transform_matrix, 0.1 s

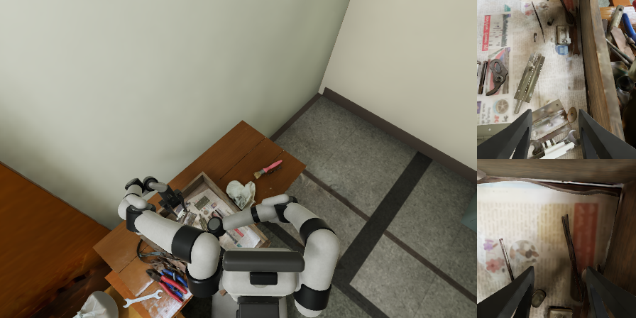R 86 154 48, -18 -21 -96, -77 64 1, 46. L 280 327 147, -51 -48 -71, -68 73 0, 41. Camera -95 44 1244, 51 2 -86, 2 -100 -1
right matrix: -0.612 -0.771 -0.178 0.086 -0.743 0.637 -0.205 0.154 0.272 0.007 -0.962 0.048; gripper: 0.046
left matrix: -0.520 -0.683 -0.513 0.280 -0.488 0.730 -0.478 0.327 0.701 0.002 -0.713 0.147; gripper: 0.041

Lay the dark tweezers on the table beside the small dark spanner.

right matrix: -0.619 -0.766 -0.173 0.087 -0.738 0.643 -0.206 0.153 0.269 0.000 -0.963 0.041; gripper: 0.047
left matrix: -0.520 -0.683 -0.513 0.280 -0.488 0.731 -0.478 0.327 0.701 0.002 -0.713 0.147; gripper: 0.042
